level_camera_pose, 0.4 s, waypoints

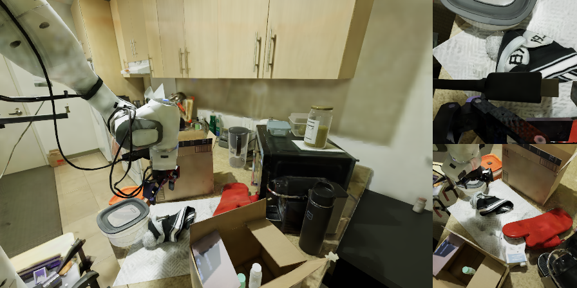R -195 404 517, -16 99 6, 47 2 89, 88. Camera 611, 0 36 93, 100 0 0
R451601379484599506547502589088

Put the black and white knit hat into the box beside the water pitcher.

R451605374485598509552500585087
